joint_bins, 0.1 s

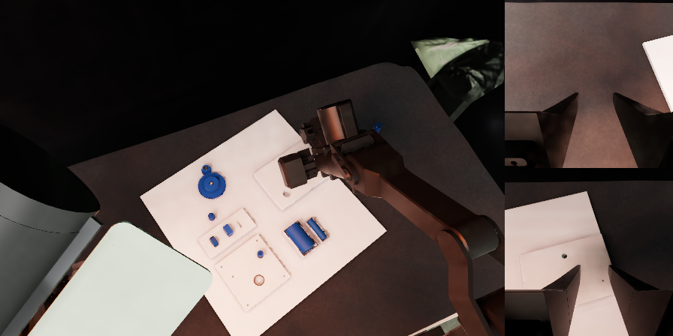R joints 0 102 64 -21 0 0, 430 -250 73, 53 0 -85, 0 -100 0, 33. L joints 2 84 54 -29 1 1, 358 260 109, 52 0 -85, 0 -100 1, 42. Camera 151 -6 778, 39 -14 -91, -36 -93 -1

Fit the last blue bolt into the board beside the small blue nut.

112 137 140 126 128 128 98 128 128 128 128 128 128 126
